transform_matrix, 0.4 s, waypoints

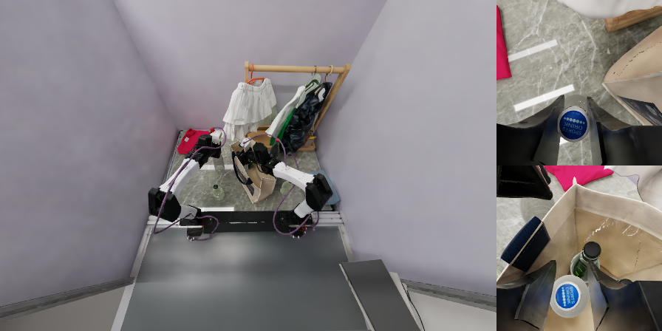R 332 42 219, 56 77 -32, 82 -57 5, 43. L 375 179 212, 77 -26 -58, -33 -94 0, 30. Camera -171 11 957, 51 -2 -86, -1 -100 2
right matrix: 0.146 0.817 0.557 0.332 0.291 -0.574 0.766 0.042 0.946 0.051 -0.321 0.219; gripper: 0.043
left matrix: 0.550 -0.327 0.768 0.375 -0.192 -0.945 -0.265 0.179 0.813 -0.002 -0.583 0.212; gripper: 0.030

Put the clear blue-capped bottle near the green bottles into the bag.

right matrix: 0.225 0.819 0.528 0.323 0.360 -0.573 0.736 0.030 0.905 0.025 -0.424 0.237; gripper: 0.050
left matrix: 0.476 -0.316 0.821 0.373 -0.164 -0.949 -0.271 0.181 0.864 -0.006 -0.503 0.301; gripper: 0.000
